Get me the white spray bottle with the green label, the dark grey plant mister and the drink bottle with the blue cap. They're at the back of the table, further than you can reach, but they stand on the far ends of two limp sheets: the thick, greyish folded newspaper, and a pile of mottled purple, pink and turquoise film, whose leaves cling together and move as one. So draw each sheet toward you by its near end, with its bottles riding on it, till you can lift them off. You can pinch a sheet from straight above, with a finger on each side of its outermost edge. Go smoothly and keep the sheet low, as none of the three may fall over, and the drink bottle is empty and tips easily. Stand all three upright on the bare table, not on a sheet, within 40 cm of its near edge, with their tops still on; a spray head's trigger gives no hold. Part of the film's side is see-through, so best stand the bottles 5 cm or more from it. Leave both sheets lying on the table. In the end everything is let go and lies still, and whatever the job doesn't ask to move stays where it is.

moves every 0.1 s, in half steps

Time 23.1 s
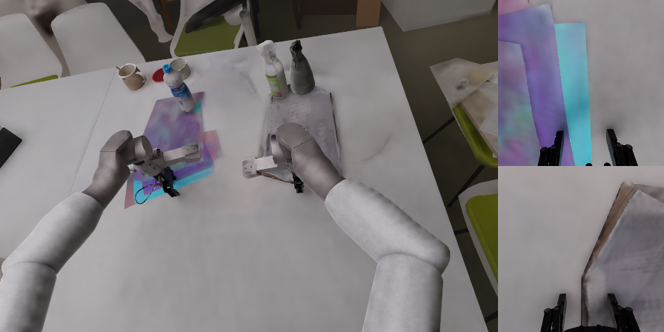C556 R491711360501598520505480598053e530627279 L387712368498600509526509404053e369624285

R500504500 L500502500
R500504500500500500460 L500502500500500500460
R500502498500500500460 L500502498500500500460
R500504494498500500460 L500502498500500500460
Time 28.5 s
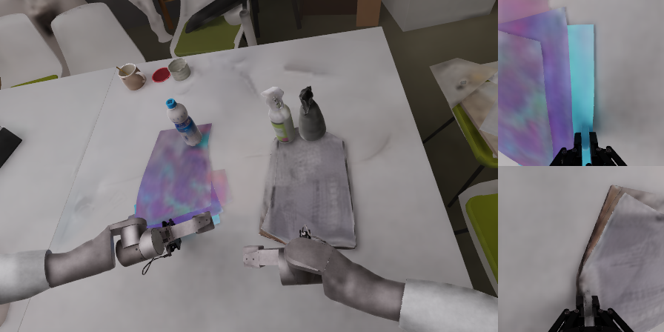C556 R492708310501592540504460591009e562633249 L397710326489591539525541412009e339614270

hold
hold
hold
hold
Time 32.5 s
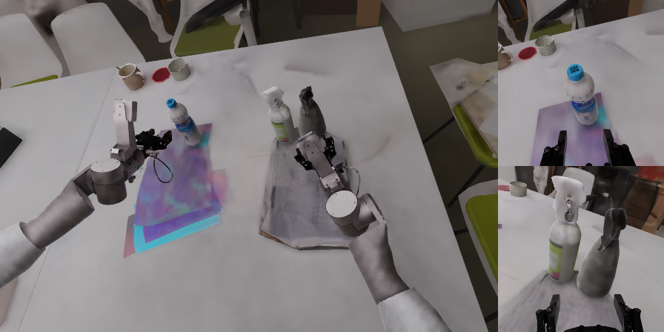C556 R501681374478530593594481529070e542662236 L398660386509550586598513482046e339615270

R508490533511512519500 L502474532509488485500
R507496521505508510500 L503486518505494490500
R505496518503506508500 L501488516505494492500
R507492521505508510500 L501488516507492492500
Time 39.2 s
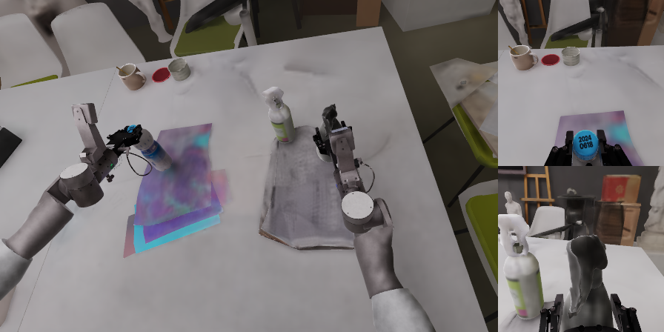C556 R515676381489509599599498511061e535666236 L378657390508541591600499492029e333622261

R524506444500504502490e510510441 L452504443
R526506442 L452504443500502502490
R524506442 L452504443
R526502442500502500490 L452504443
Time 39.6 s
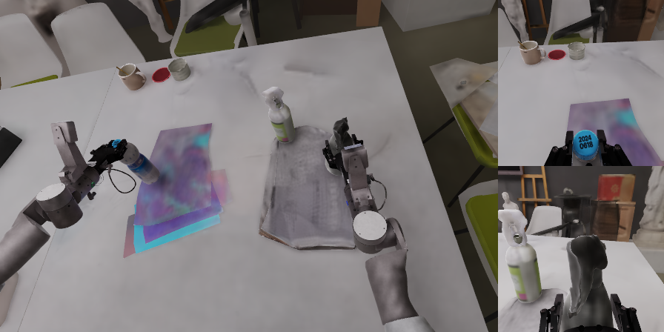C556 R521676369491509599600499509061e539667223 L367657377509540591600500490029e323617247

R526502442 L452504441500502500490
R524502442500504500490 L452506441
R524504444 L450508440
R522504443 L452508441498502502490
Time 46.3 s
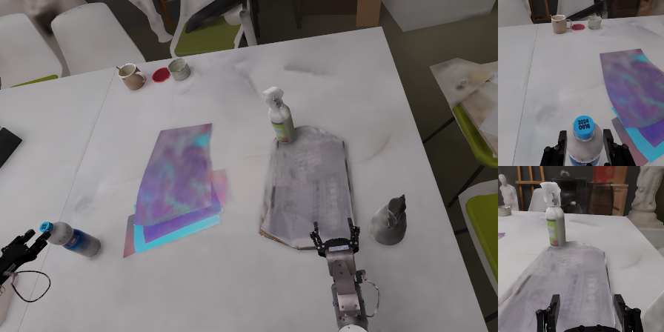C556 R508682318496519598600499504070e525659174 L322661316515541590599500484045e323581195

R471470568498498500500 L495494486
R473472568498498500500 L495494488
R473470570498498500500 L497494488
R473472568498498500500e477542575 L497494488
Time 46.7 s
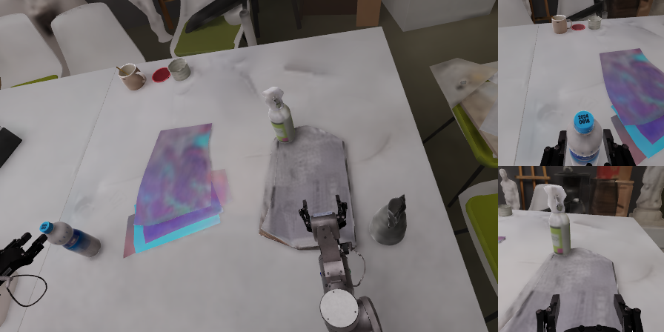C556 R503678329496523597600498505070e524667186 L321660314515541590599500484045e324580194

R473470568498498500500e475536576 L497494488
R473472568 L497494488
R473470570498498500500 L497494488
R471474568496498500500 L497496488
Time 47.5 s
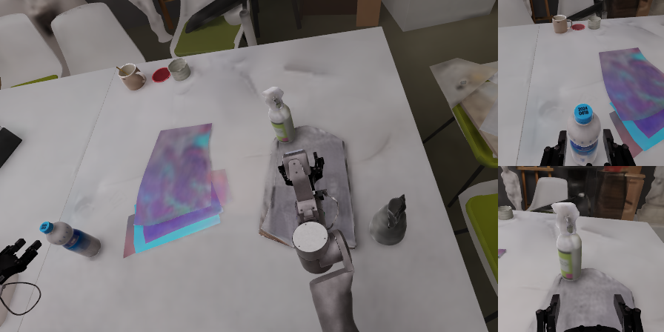C556 R493669357494529595600497507070e515675220 L320658309515541590599500484045e327577191

R473470570498498500500 L497496492
R471474568496498498500 L496496494
R471472568496498498500 L498496496
R481480541
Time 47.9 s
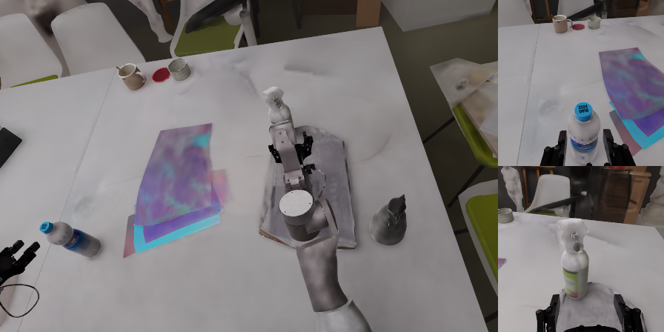C556 R488665370493532594600496508070e512673235 L320658308515541590599500484045e327576190

R484482535 L498498498
R481488539498498500500 L498498498
R481484541496498500500e505482550 L498498496
R488488525e512486533 L498498498
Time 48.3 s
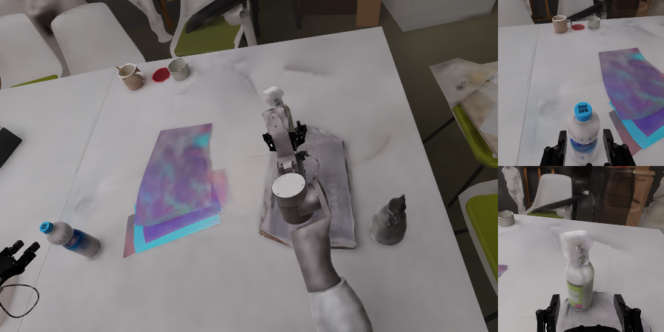C556 R485663377492534594600497509070e511671243 L320658308515541590599500484045e327576190

R493490520
R491494519
R489492521
R489492517498498500500 L500498496
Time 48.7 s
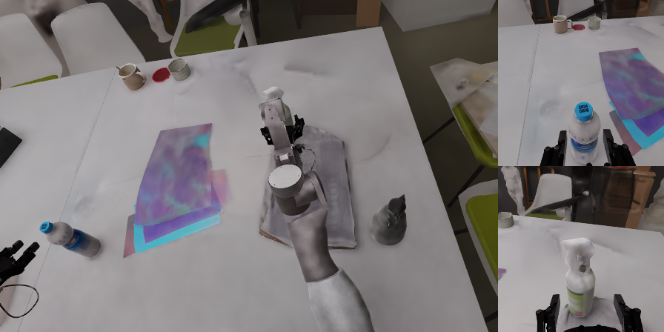C556 R484661381493534594599496509070e511669247 L320658308515541590599500484045e327576190

R491494513
R491494511
R489496509e511492515
R492498505e515492511
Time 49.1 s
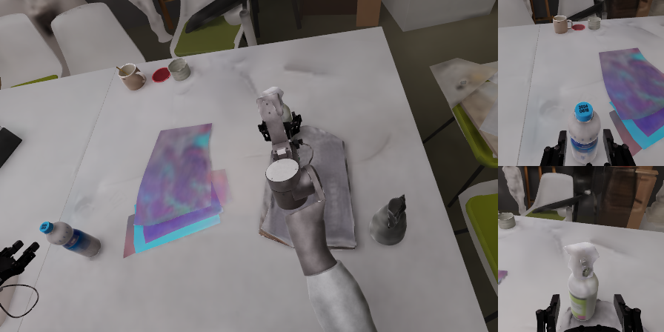C556 R483661383492535593599497510070e511667250 L320658308515541590599500484045e327576190

R498496506
R495498508
R495496508
R496498506
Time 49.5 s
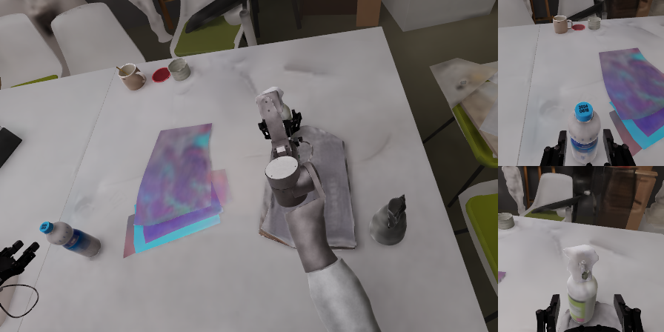C556 R483660384492535593599496510070e512666251 L320658308515541590599500484045e327576190

R494498502
R494500500
R494498500
R496498500
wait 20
R499504508 L500500500
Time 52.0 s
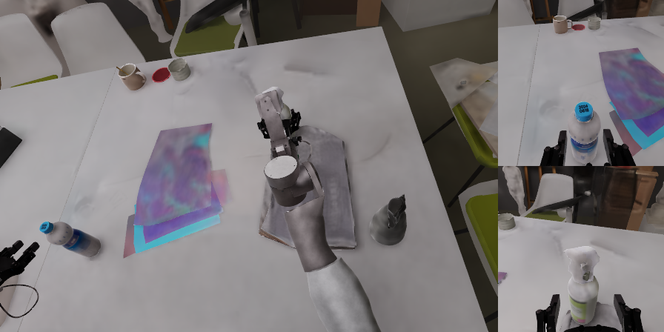C556 R482660384492535593599496510070e512666252 L320658308515541590599500484045e327576190

R497506516
R496514536
R494518554
R496522564498498500500
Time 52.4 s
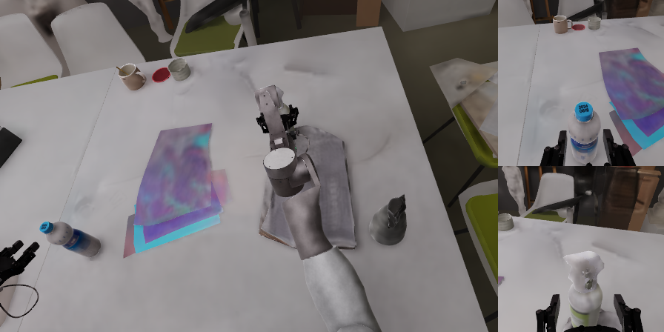C556 R481663392491535593599497511070e510663257 L320658308515541590599500484045e327576190

R493520566e497462550
R496518564
R498516554
R497512538
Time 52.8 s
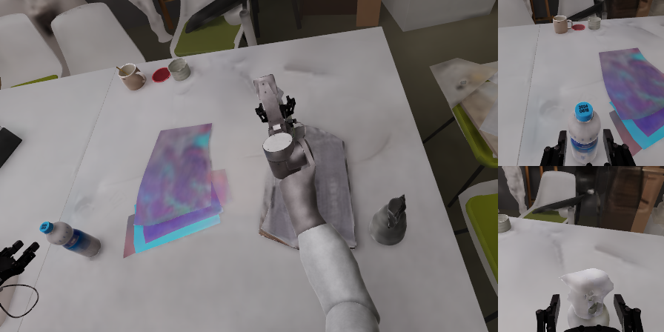C556 R480667404490536593599497511070e509656265 L320658308515541590599500484045e327576190

R500506526
R499506520
R501502512502500498460
R500502504500500498460e510494505
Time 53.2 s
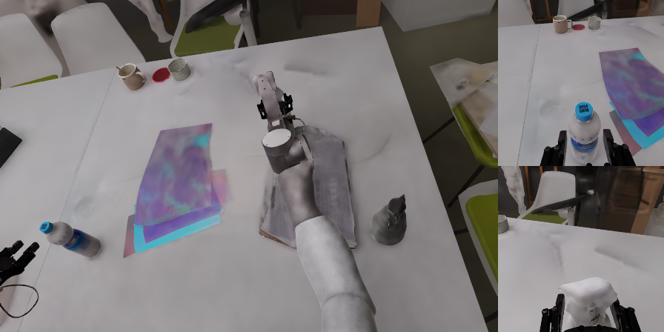C556 R479668407491535593599497511055e507654268 L320658308514541590599500484045e327576190

R502500500500500500460e512496503
R504500500500500500460
R504502500500500500460
R502502500500500500460
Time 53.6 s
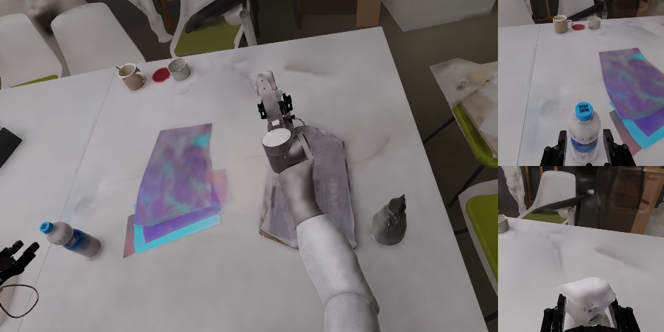C556 R479668407490536593599497512053e509653268 L320658308514541590599500484045e327576190

R502494500
R502486500
R502472500
R502460502
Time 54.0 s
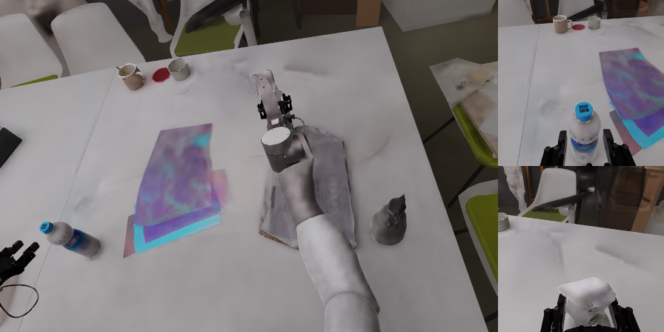C556 R479667406490537592599497512053e509653268 L320658308514541590599500484045e327576190

R504458504
R504466504
R504480504
R504484504e512494505
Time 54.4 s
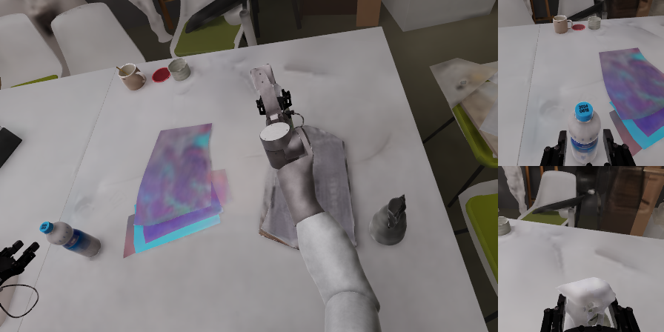C556 R479663407490537592599497512053e509652269 L320658308514541590599500484045e327576190

R502486504e512494505
R504486504
R502486504
R502488504
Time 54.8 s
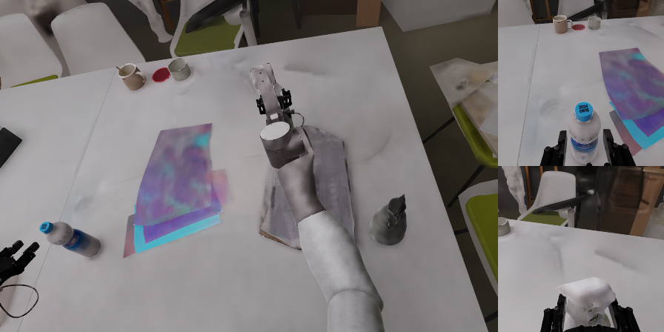C556 R479663407490536593599497512053e510652270 L320658308514541590599500484045e327576190

R502490502
R502494500
hold
hold
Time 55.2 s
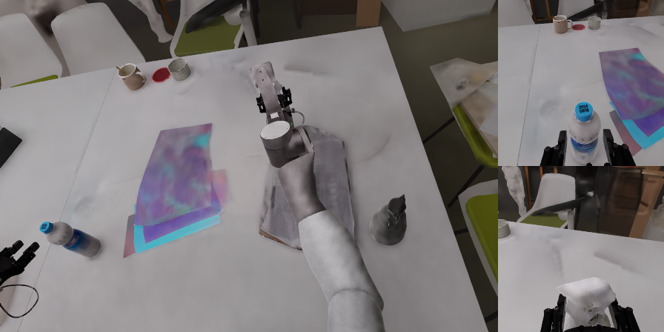C556 R480662407490536593599497511053e511652269 L320658308514541590599500484045e327576190

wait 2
R496500496
R495500492500496500490
R486504471500490500490
R481506453500484500490
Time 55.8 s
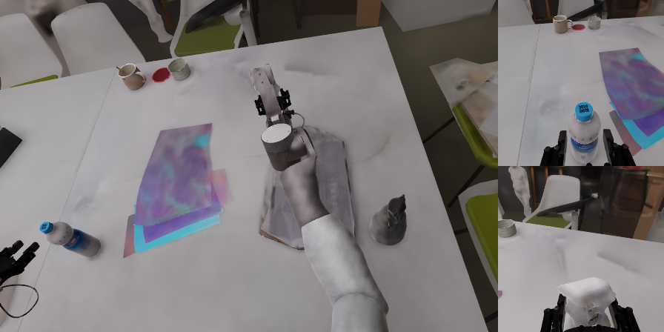C556 R478661403486535593599497516053e513654267 L320658308514541590599500484045e327576190

R474508440498480500490
R476508434498480500490
R475506432500480500490
R475508432500480500490
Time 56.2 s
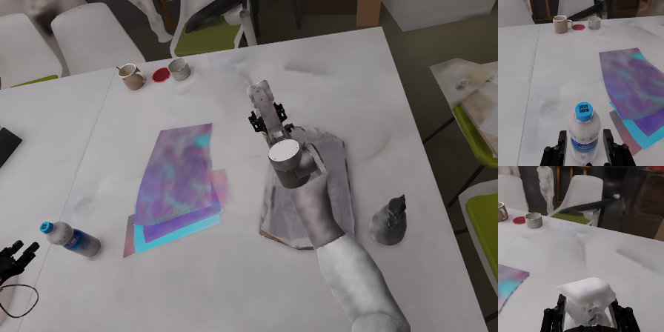C556 R472661390472535590595497531053e521659259 L320658308514541590599500484045e327576190

R473510432498478500490
R475508432498478500490
R475506432500480500490
R475508432500480500490
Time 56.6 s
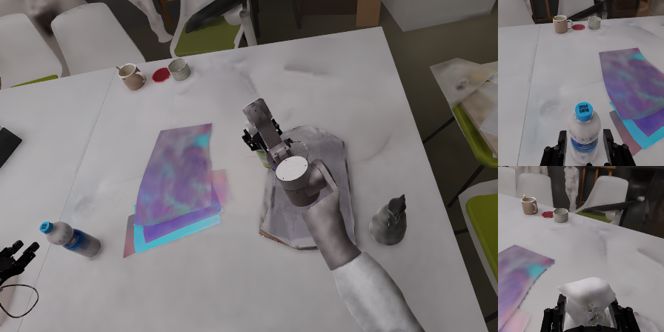C556 R466661377459535584589497545053e528662252 L320658308514541590599500484045e327576190

R473510432498478500490
R474506434498478500490
R476504434498478500490
R475506432500480502490
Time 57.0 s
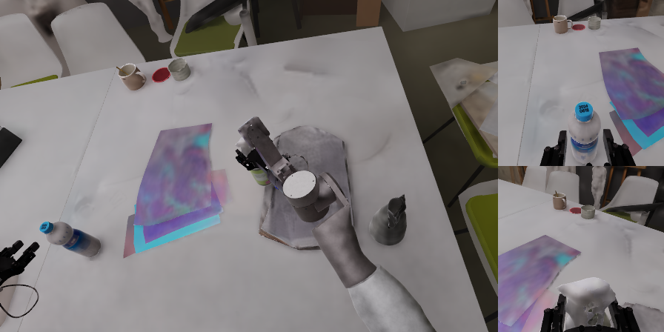C556 R460662363446535576581498559053e535662246 L320658308514541590599500484045e327576190

R475506432500480502490e522506465
R473508432498478500490
R478504436500480500490
R478502436500480500490
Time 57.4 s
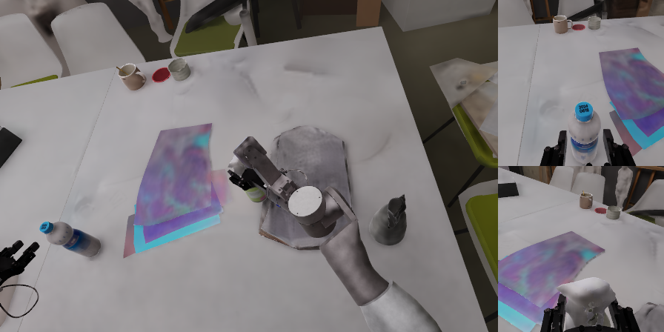C556 R455662349434535567571498571053e540662240 L320658308514541590599500484045e327576190

R475506432498478502490
R475504432498480502490
R474506434498480500490
R473504432500478500490
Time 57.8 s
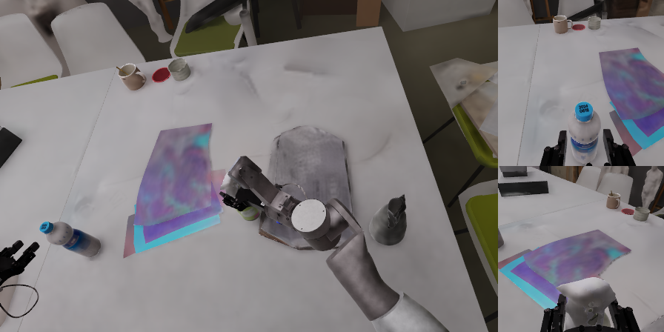C556 R450663337426535557561499580053e545660236 L320658308514541590599500484045e327576190

R473504432500478502490
R473506432498478502490e509500479
R475506432498480500490e507500480
R476502436500480500490
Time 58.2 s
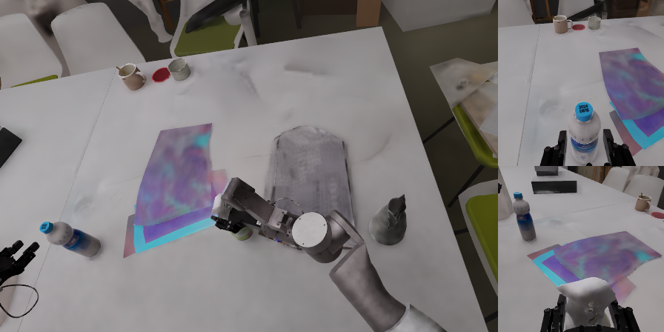C556 R444663323417535544547500588053e548659232 L320658308514541590599500484045e327576190

R476504440500480502490
R480508448498484502490
R487506463498490500490
R492514477500494500490
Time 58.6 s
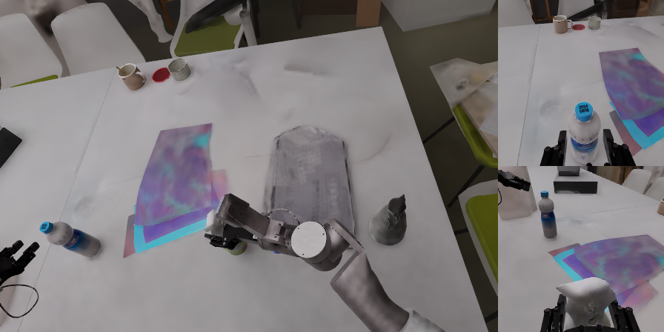C556 R440664312412534534536499593053e550658230 L320658308514541590599500484045e327576190

R495522484500494500490
R497524488
R500522496
R500520498
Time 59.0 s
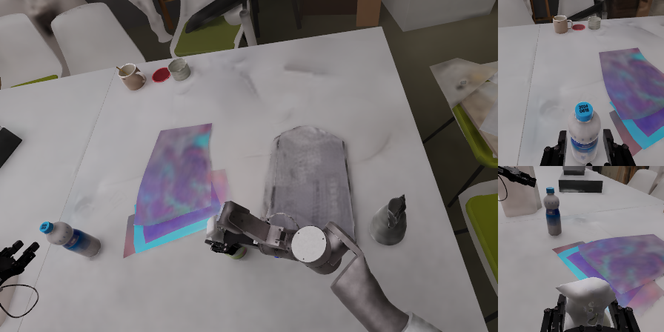C556 R439667310412534532534499594053e550658229 L320658308514541590599500484045e327576190

R500520500
R500518500
R500518500
R500512500
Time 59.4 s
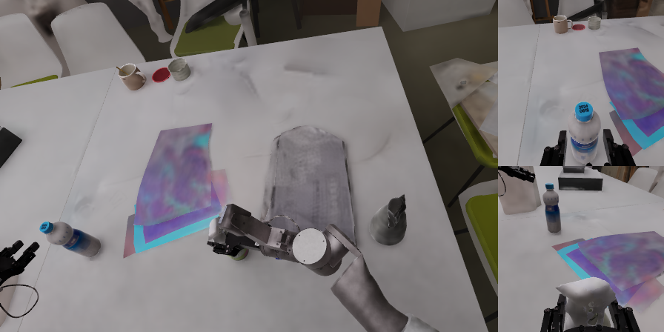C556 R439670310412534532534499594053e550658228 L320658308514541590599500484045e327576190

R500508500
R498508500
R498508498
R498506498
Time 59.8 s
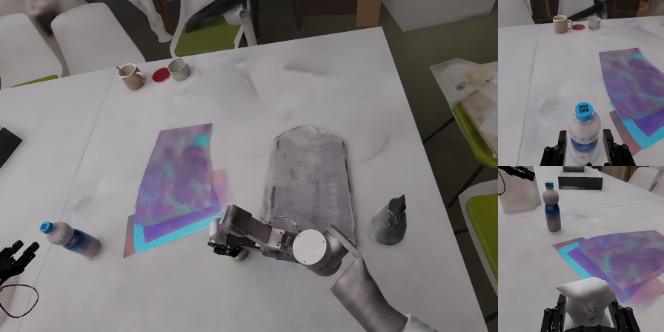C556 R439671310412534532534499594053e550659228 L320658308514541590599500484045e327576190

hold
hold
R500502500498500500518
R500502500498500500518
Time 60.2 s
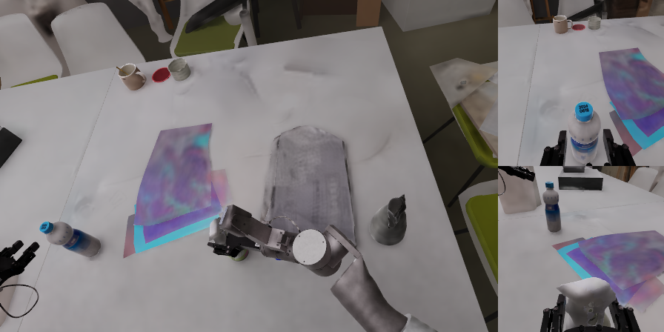C556 R439671310412534532534499594061e550659228 L320658308514541590599500484045e327576190

R500502500498500500515
R502504500
R502504500
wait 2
R506500498
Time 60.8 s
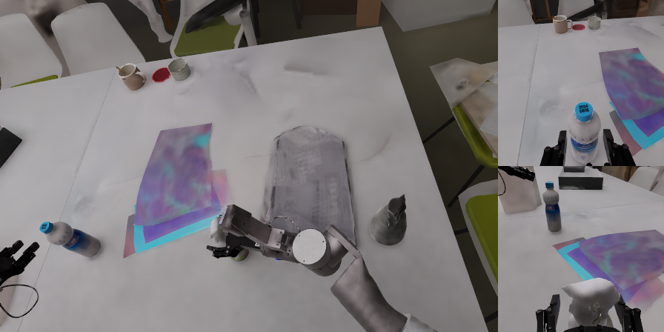C556 R439671310412534532534500594070e550658228 L320658308514541590599500484045e327576190

R510498497
R527490490
R541484483
R547482483
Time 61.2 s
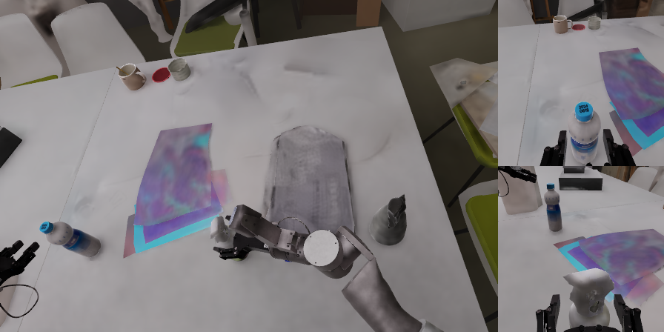C556 R445669308412534532534501594070e554655225 L320658308514541590599500484045e327576190

R543486483
R535488486
R529492488
R523494490
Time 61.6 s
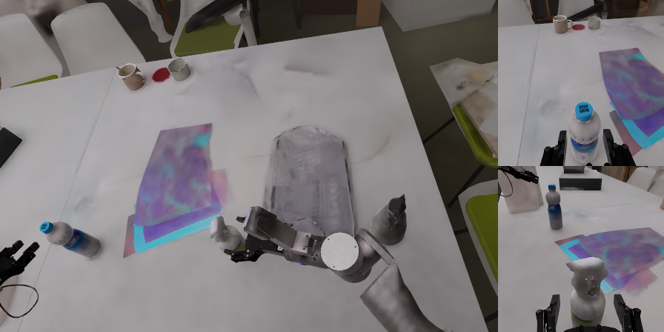C556 R452666306412534532534500594070e559651220 L320658308514541590599500484045e327576190

R519494491
R515494493
R512496495
R512496495
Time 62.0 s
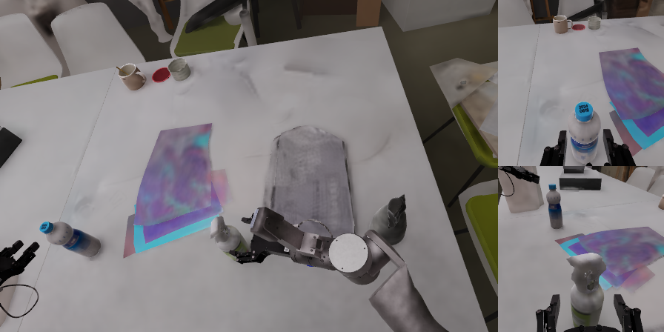C556 R455666305412535532534500594070e561648218 L320658308514541590599500484045e327576190

R506496494
R506496494
R508496495
R506498496
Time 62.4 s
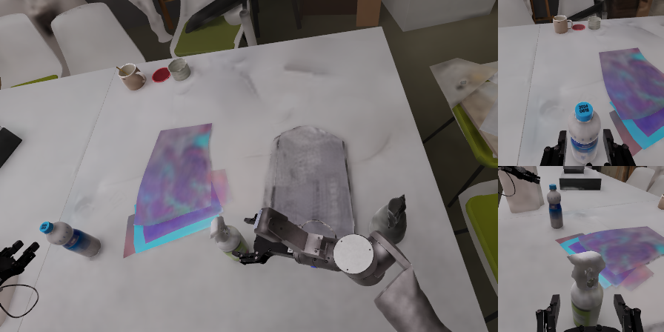C556 R457665304412535532534500594070e563647217 L320658308514541590599500484045e327576190

hold
hold
hold
hold
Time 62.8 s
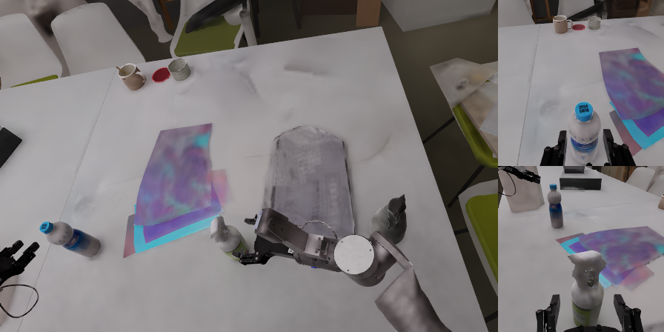C556 R457665304412535532534500594070e563646217 L320658308514541590599500484045e327576190

hold
hold
hold
hold
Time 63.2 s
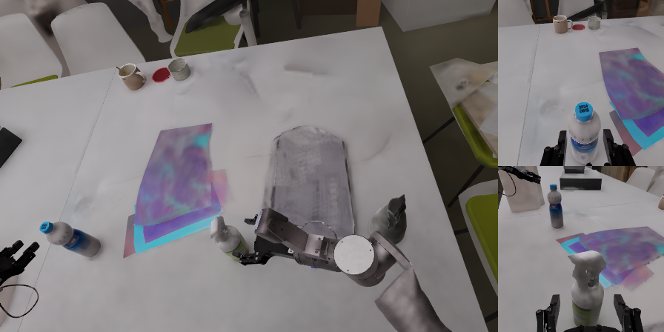C556 R457665304412535532534500594070e563646217 L320658308514541590599500484045e327576190

hold
hold
hold
hold
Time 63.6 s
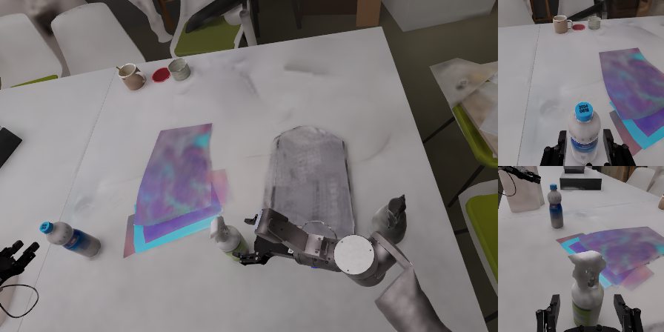C556 R457665304412535532534500594070e563646217 L320658308514541590599500484045e327576190

done
